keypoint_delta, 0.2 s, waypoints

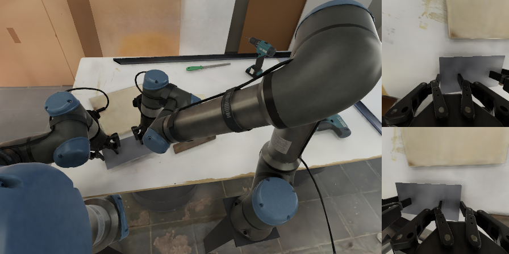R -115 697 454, -15 99 -8, 87 17 46, 50. L -254 699 378, 15 99 8, 87 -17 47, 50. Camera 748, 7 79 61, 100 -9 0

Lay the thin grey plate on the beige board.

R480493562503500502495499498 L484494565497500498504498502
